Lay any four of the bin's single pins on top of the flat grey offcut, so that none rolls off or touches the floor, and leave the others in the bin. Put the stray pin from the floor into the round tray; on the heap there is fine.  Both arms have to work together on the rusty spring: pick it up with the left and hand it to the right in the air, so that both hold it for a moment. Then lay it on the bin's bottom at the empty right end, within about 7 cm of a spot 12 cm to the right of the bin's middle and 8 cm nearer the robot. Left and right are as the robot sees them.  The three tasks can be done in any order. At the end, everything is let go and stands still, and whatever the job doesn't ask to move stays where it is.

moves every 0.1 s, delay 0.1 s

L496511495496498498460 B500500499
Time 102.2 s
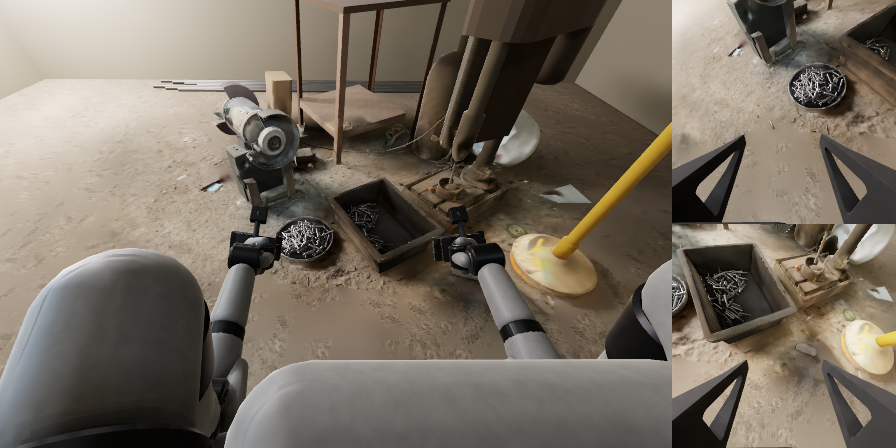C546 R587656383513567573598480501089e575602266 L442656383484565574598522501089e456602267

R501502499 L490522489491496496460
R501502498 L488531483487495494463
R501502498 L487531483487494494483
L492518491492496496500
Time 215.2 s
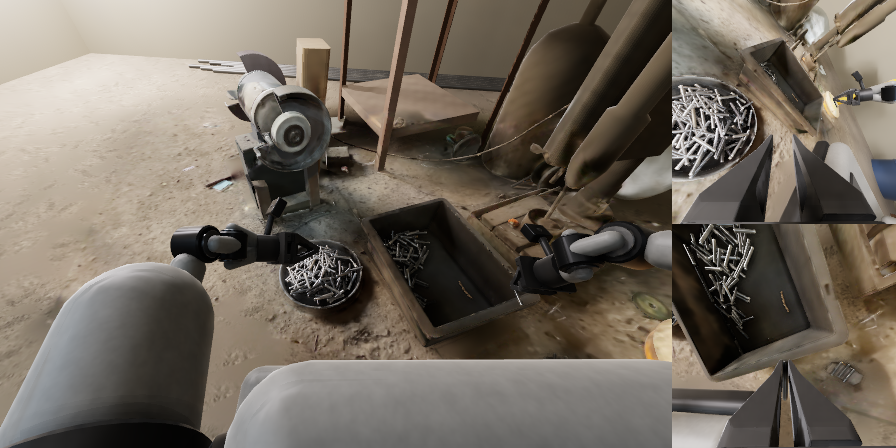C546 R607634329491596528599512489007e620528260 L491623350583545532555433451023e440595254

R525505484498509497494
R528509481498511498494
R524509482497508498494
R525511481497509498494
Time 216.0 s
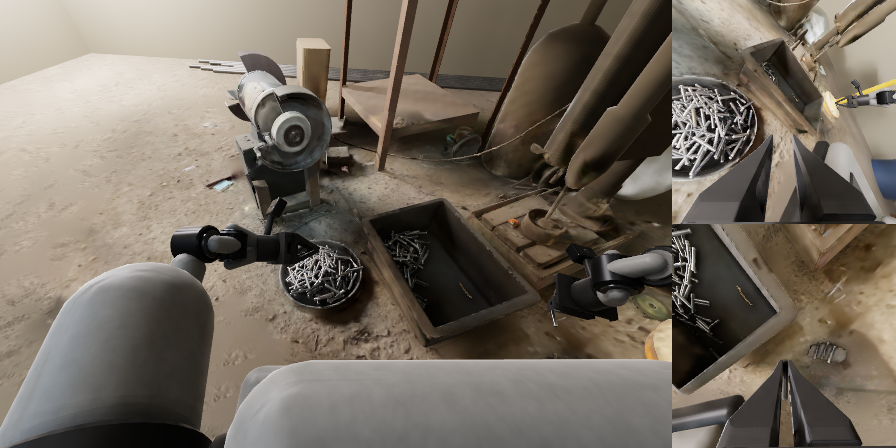C546 R623639319501596526594509466007e621527256 L491623350583545532555433451023e440595254

R519514486498508498494e497503504
R514515488498507499494
R517515497501510499494
R517512494500508498494
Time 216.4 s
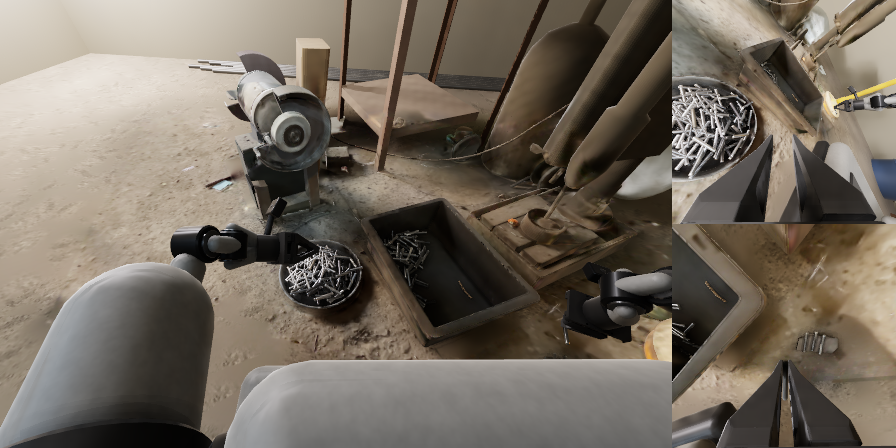C546 R632646314507597524588505453007e621529257 L491623350583545532555433451023e440595254

R515518486498506499494
R518523486498508499494
R515519487498506499494
R512519490
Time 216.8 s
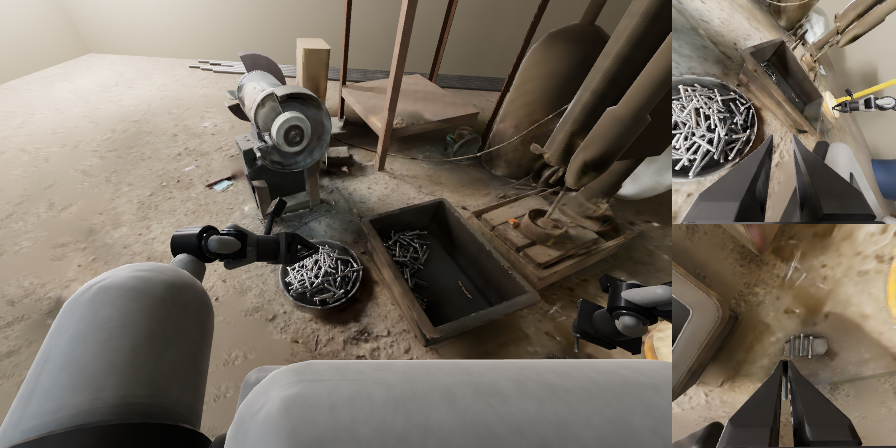C546 R639653307511597520583502445007e621533258 L491623350583545532555433451023e440595254

R516523490501500500494
R516516493
R513520487
R515525489500499499494e495519509
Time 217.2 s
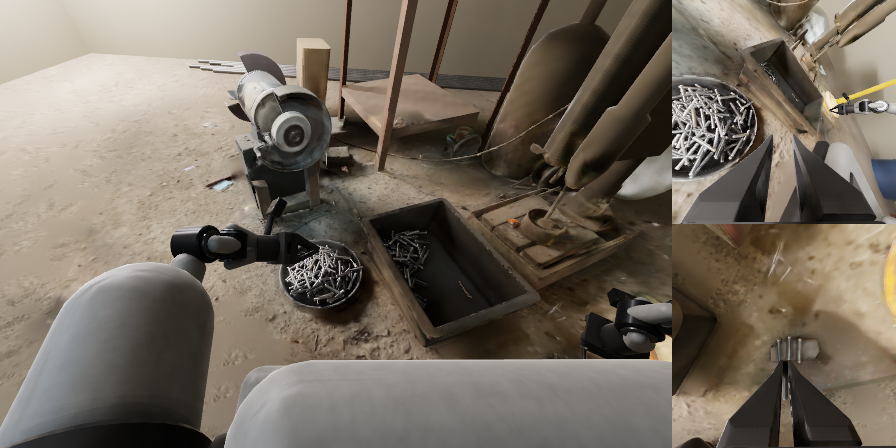C546 R644659305511597522583503445007e620538260 L491623350583545532555433451023e440595254

R513519491e495514508
R509521490
R511523495500499500494
R512518495
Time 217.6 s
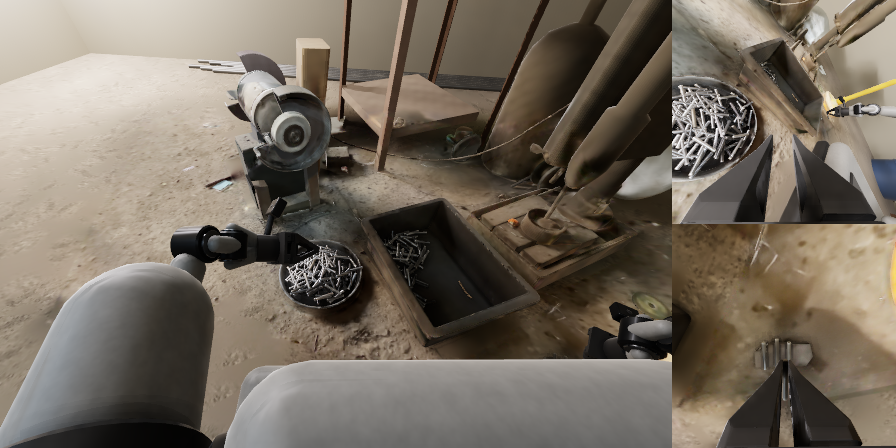C546 R651667302513597523584502445007e619544262 L491623350583545532555433451023e440595254

R507518489
R507517493500499499494
R508515495
R505513495
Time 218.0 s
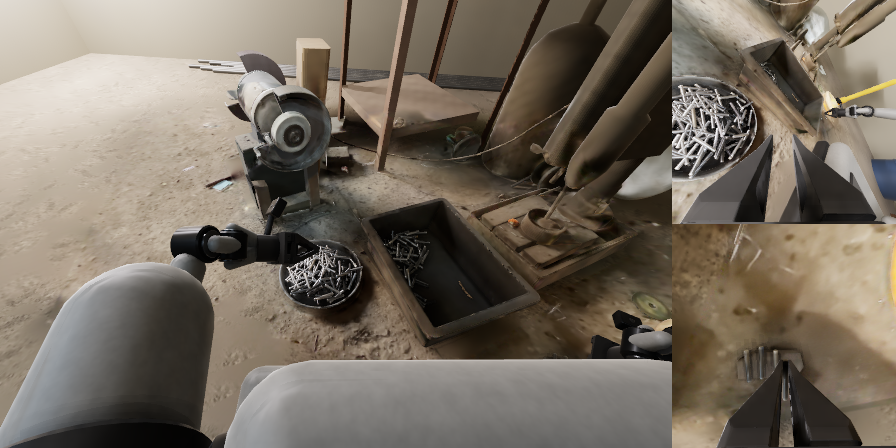C546 R654673299514596522584501446007e618550263 L491623350583545532555433451023e440595254

R502511498
R501510500
R499510500
R499509499
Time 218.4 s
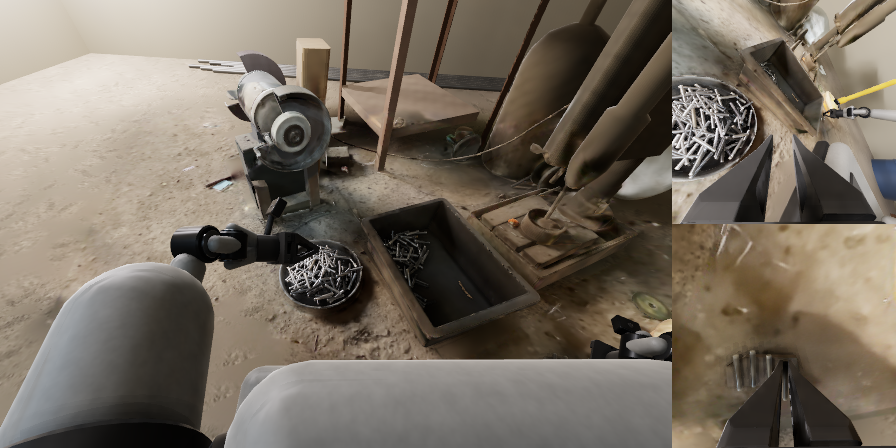C546 R655677299514596523584501446007e617554264 L491623350583545532555433451023e440595254

R499508499
R500508499
R500507499
R499505498
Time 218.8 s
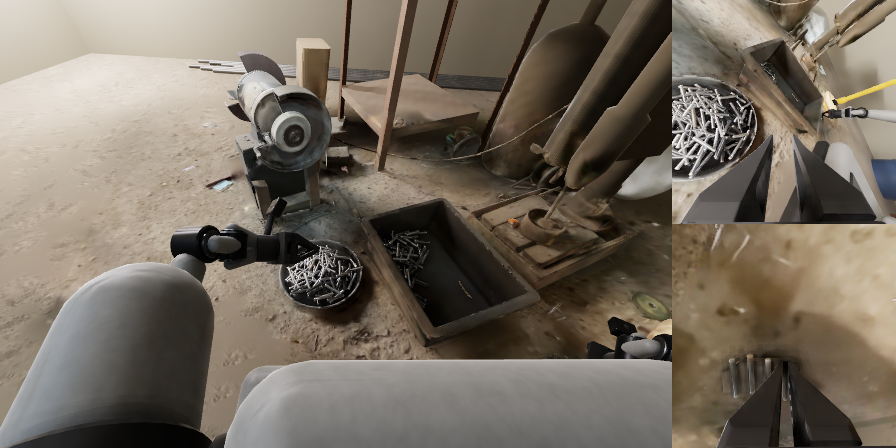C546 R655679299514596523584501446007e616556264 L491623350583545532555433451023e440595254

R499503499
hold
hold
hold
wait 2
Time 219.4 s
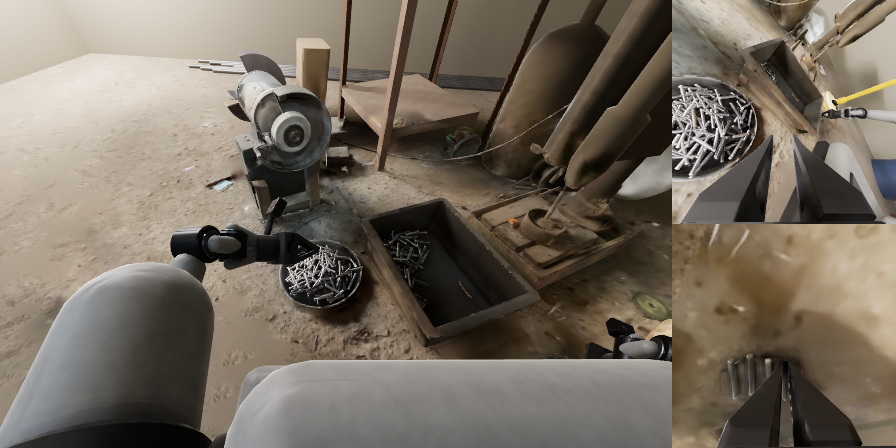C546 R655680299514596523584501446007e615557265 L491623350583545532555433451023e440595254

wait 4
R500501500499500500514
R501500500500500500507
R500500501500500500505
R500499500
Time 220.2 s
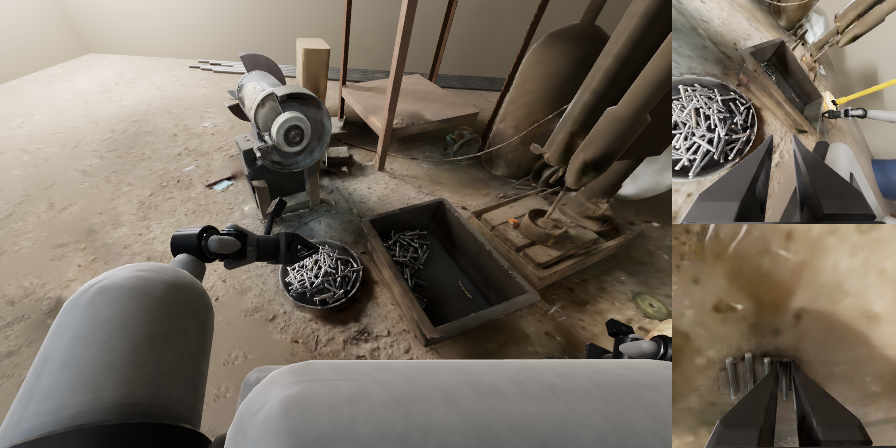C546 R655680298513597522584501446014e615557265 L491623350583545532555433451023e440595254

R500496500
R500493500
R503486497
R504479498
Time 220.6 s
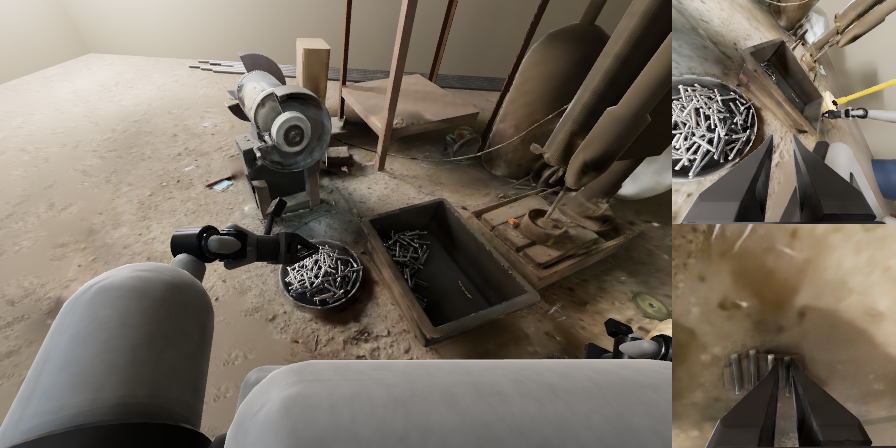C546 R653678298512597522584502446014e617554263 L491623350583545532555433451023e440595254

R505473500502502496500
R506469500503504493500
R504466499500501498500
R505463499498498503500
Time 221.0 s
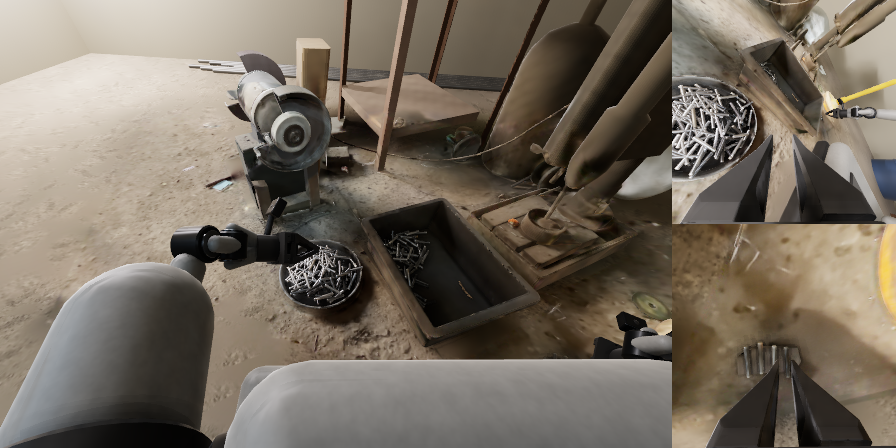C546 R653669298516596523583499445014e619545261 L491623350583545532555433451023e440595254

R507475501499498502500
R504491500
R497502497
R496504496
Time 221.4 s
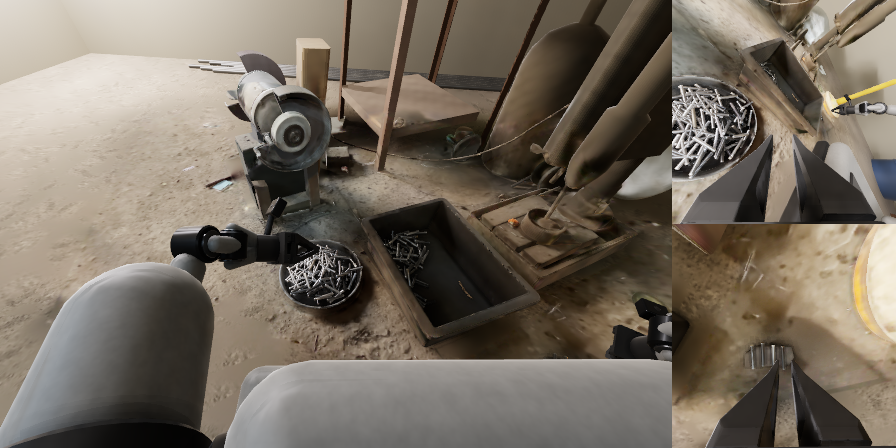C546 R656659300515596523584500446014e620538259 L491623350583545532555433451023e440595254

R496504496
R498503497
R498502499
hold
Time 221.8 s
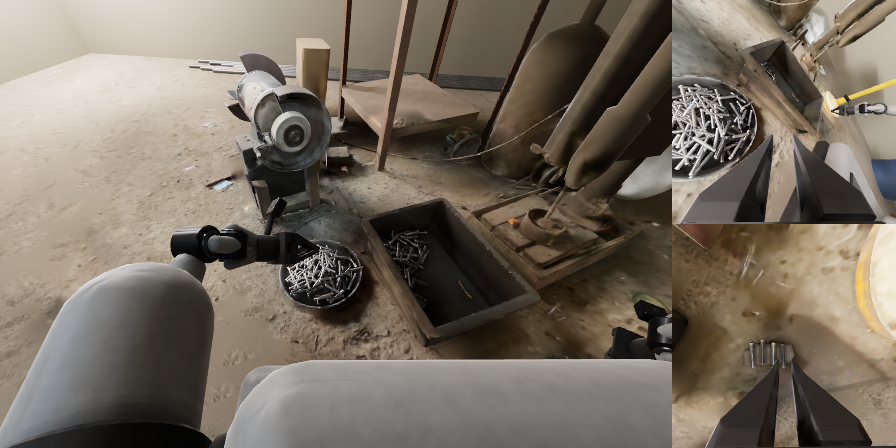C546 R655659299514596523584500446014e620538259 L491623350583545532555433451023e440595254

hold
hold
hold
hold
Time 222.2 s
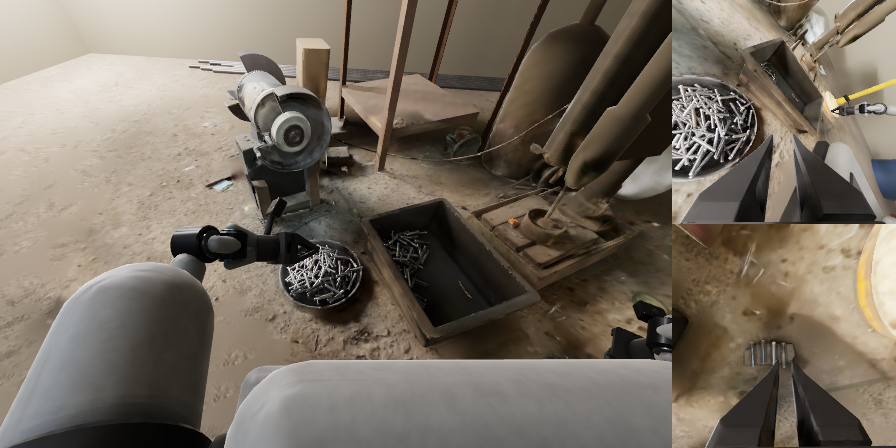C546 R655660299514596523584500446014e620538259 L491623350583545532555433451023e440595254

hold
hold
hold
hold
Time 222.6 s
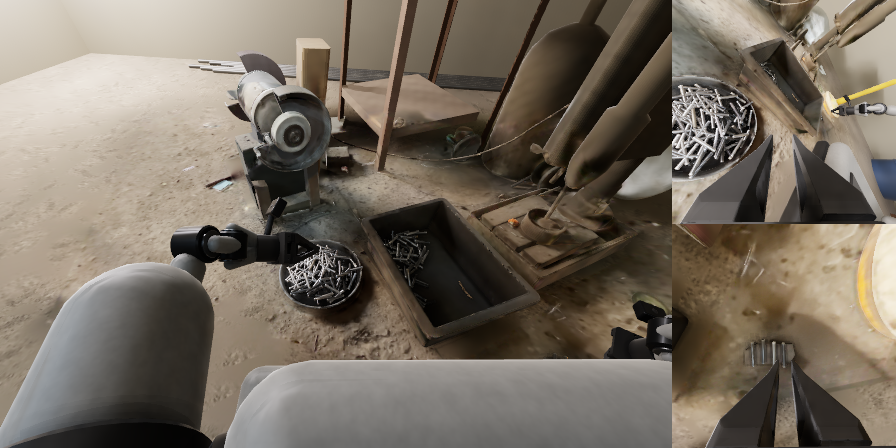C546 R655660299514596523584500446014e620538259 L491623350583545532555433451023e440595254

hold
hold
hold
hold
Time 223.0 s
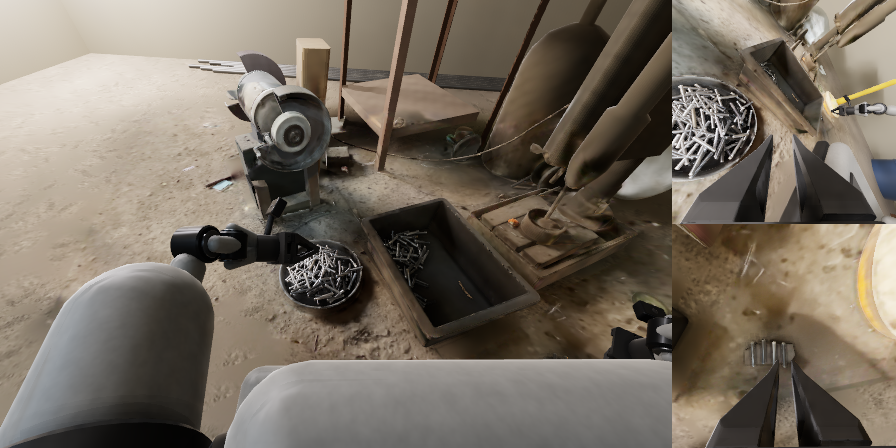C546 R655660299514596523584500446014e620538259 L491623350583545532555433451023e440595254

hold
hold
hold
hold
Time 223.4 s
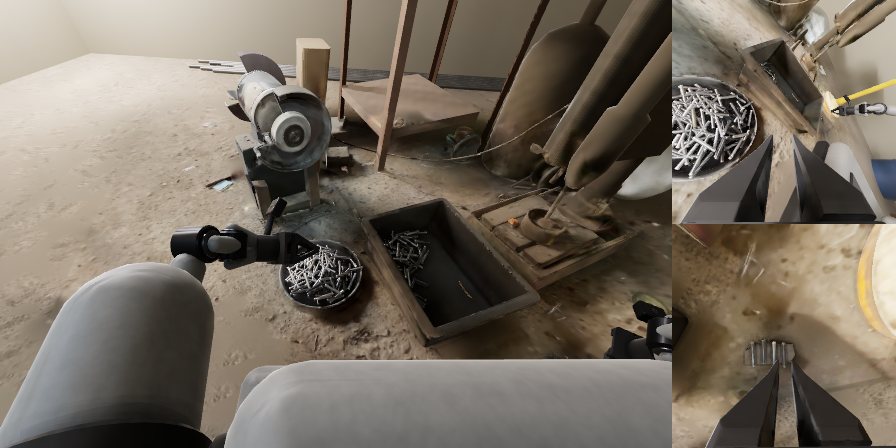C546 R655660299514596523584500446014e620538259 L491623350583545532555433451023e440595254

done
